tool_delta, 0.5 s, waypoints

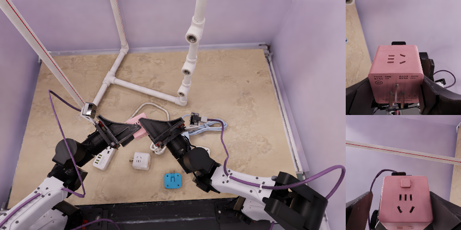R -81 636 261, -60 -19 78, -5 98 20, 77. L -112 645 248, 78 -9 63, 5 -98 -20, 60. Camera 909, 0 91 41, 100 0 0

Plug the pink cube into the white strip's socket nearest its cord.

R499506498498499499499 L500499500501500500486
